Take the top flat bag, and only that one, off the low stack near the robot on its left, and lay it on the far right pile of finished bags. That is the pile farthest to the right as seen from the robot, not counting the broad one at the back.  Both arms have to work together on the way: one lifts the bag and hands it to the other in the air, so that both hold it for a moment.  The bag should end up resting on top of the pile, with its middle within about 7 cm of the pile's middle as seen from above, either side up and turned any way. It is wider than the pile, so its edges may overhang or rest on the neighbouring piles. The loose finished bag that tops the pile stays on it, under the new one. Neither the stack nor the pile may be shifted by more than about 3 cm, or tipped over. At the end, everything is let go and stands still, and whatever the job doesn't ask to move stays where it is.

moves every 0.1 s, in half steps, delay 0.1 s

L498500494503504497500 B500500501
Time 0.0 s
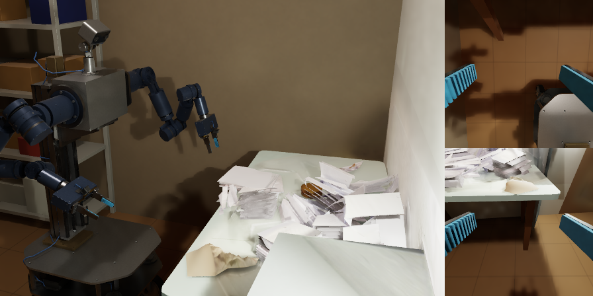C520 R398700630587537468465502406091e265676678 L491713820527596488465498407092e442693861 E500536

L494496489504510494500
L489494481508520486500
L483492472514530480500e512488527
L478492463519538476500e521482528
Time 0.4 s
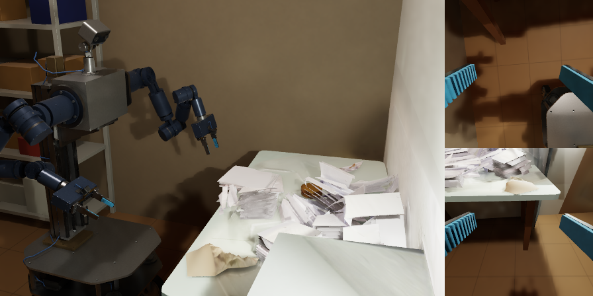C520 R398700630587537468465502406091e265675679 L488712816534594490451509413092e442692862 E500536

L476490460522542473500
L476490458521544471500
R500496500 L473486457519544471500e441496490
L473488457520542473500
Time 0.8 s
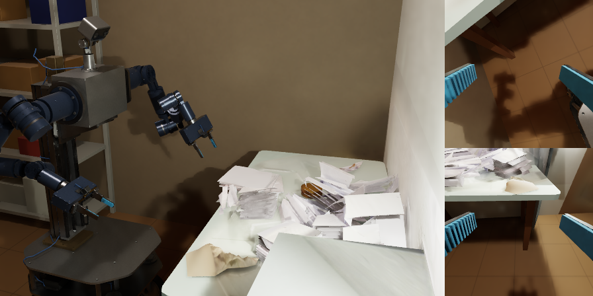C520 R398699630587537468466501406091e265672680 L483711807550586492430535437092e438692863 E500536

R500506500 L474488459520542473500
R500512500 L476488458521544471500e420544464
R500512500 L476488458521542471500e362566445
R500510500 L471492457518538474500
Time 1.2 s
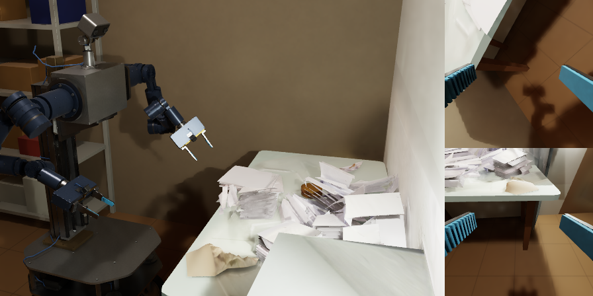C520 R398700630587537468466501406091e265670680 L478709797564575486424559472092e423696860 E500536

R500506500 L474492459518538474500
L474492460518540474500e371516491
L473492461521540475500
L477494466518534478500
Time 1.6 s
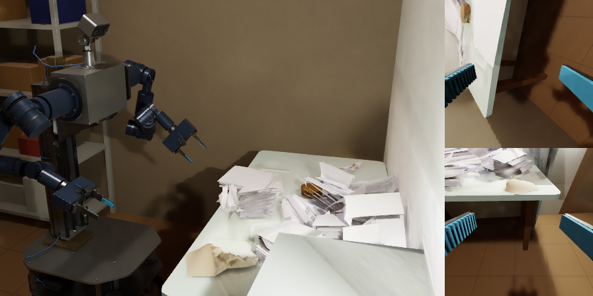C520 R398700630587537468466501406091e265670680 L472708788572564475435576507092e398702857 E500536

L482494470516532479500e438494521
L489494481511522485500e449494513
L493496492505510492500
hold
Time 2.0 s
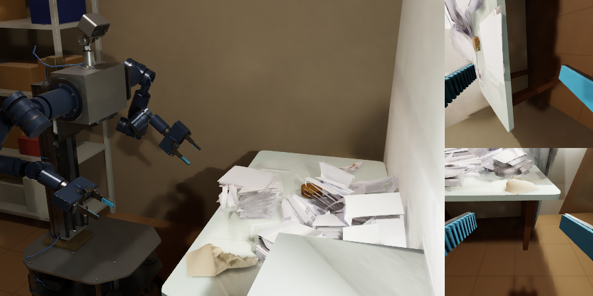C520 R398700630587537469466501406091e266670680 L468707783574558467447581524092e388702860 E500536

L503498503e488498496
L505496502e489498493
L506496504
L506496504
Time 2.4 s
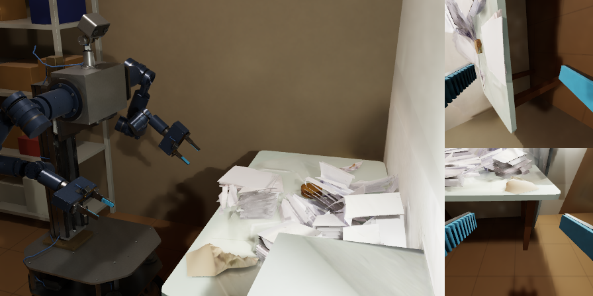C520 R398700630587537469466501406091e266670681 L468707782574558466447581525092e386701860 E500536

L504496505
L503498503
hold
B505502501
B510503500
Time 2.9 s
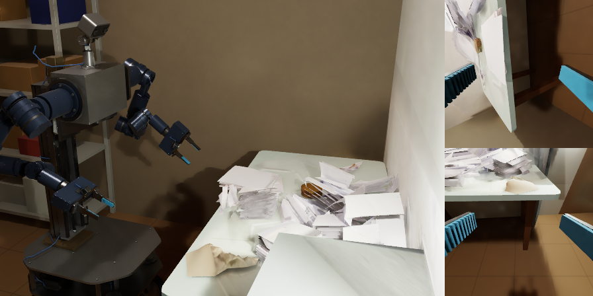C520 R398700630587537469466501406091e266670680 L468707783574558467447581525092e387701860 E500536

B514504500
B518505500
B519506500
B519506500
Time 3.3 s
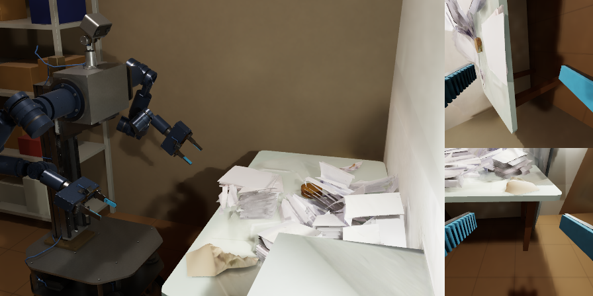C520 R402700629587537468466501406091e269670680 L472707782574558467447581525092e390701859 E500536

B519506500
B519506500
B519506500
B519506500
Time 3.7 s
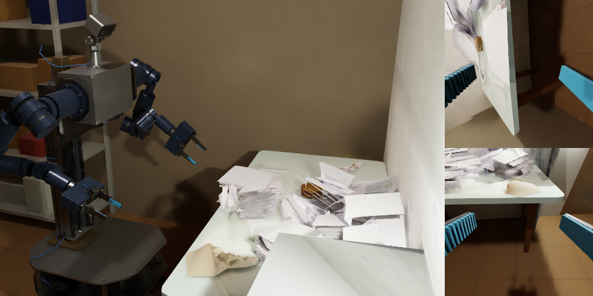C520 R406700629587537468466501406091e274670680 L476707782574558467447581525092e395701859 E500536

B519507500
B519507500
B519507500
B519506500
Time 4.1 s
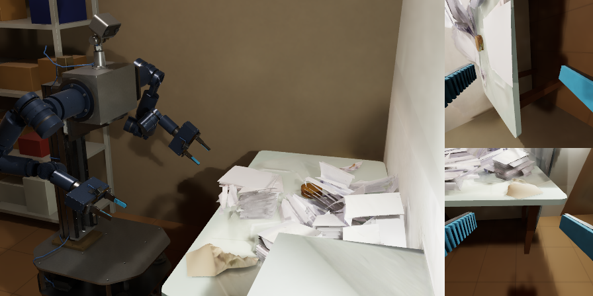C520 R411700629587537468466501406091e278670679 L481707782574558467447581525092e399701859 E500536

B519506500
B519506500
B519506500
B519506500
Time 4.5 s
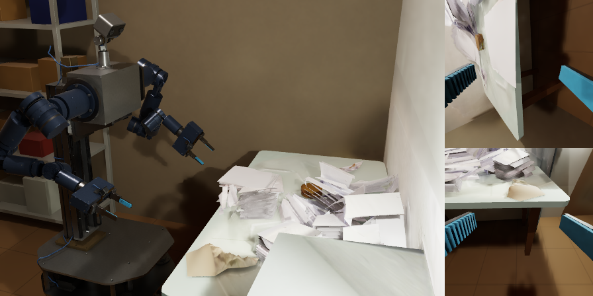C520 R416700629587537468466501406091e283670679 L486707781574558467447581525092e404701858 E500536

B520506500
B520506500
B520506500
B519507500
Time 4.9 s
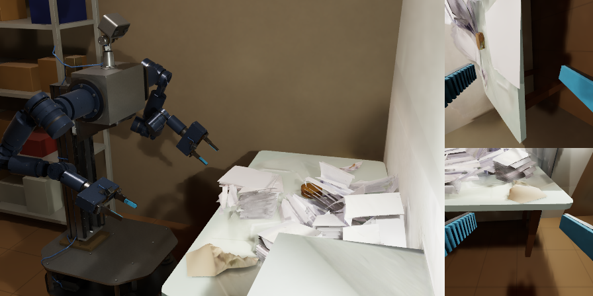C520 R421700628587537468466501406091e288670679 L491707781574558467447581525092e409701858 E500536

B519507500
B519507500
B519506500
B519506500
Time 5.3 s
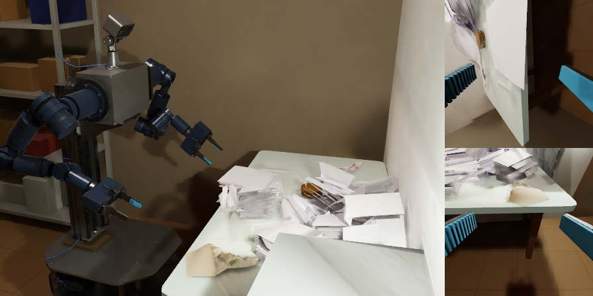C520 R425700628587537468466501406091e293670679 L495707781574558467447581525092e413701858 E500536

B519506500
B519506500
B519506500
B519506500
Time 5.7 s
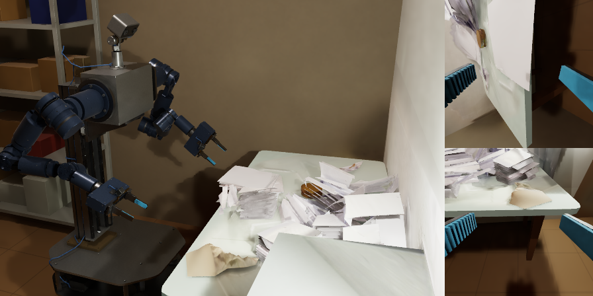C520 R430700628587537468466501406091e297670678 L500707780574558467447581525092e418701858 E500536

B515505500
B510504500
B506502500
hold
